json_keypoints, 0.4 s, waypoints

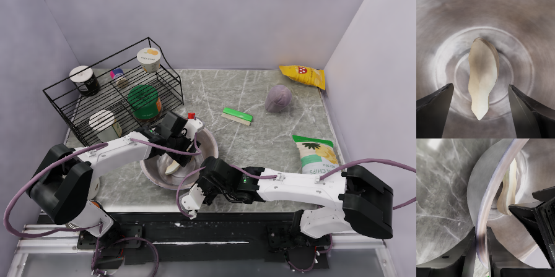R 169 12 101, 24 61 -76, 59 53 61, 15. L 280 82 76, 40 -36 -84, -68 -73 -1, 73. Camera -123 8 861, 51 -2 -86, -1 -100 2
{"right": {"points": [140.2, -61.2, 192.3, 158.4, 2.4, 90.6, 178.7, 20.8, 111.6]}, "left": {"points": [232.5, 125.4, 177.2, 248.5, 47.9, 75.7, 312.4, 115.8, 76.7]}}

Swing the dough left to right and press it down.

{"right": {"points": [140.4, -61.3, 192.2, 160.8, 4.4, 93.0, 176.5, 18.7, 109.3]}, "left": {"points": [244.0, 119.3, 148.4, 249.1, 43.9, 44.4, 317.7, 105.8, 43.9]}}
